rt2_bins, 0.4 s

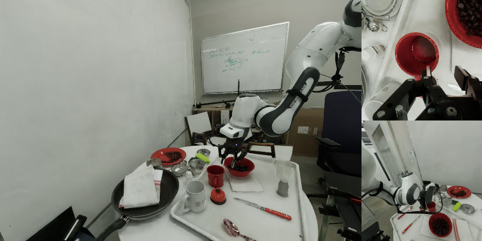R 578 -71 127, 23 5 -97, -89 -41 -23, 38. Camera 396 562 527, 55 -80 -25, -83 -55 -7

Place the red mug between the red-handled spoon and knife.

0 134 121 129 131 129 120 138
